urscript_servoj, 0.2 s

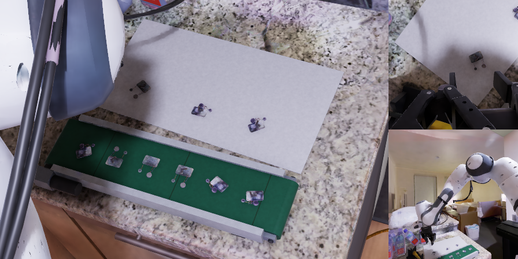R joints -3 31 18 -109 -35 136 -70, 622 115 95, 10 -23 -97, -94 -34 -1, 52. Camera 9 -204 863, 51 19 -84, 10 -98 -16
servoj([-0.0460, 0.5420, 0.3176, -1.9110, -0.6133, 2.3746, -1.2283])
rq_move(103)

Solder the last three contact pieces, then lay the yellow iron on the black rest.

servoj([0.0054, 0.5277, 0.3141, -1.9405, -0.7538, 2.3949, -1.2850])
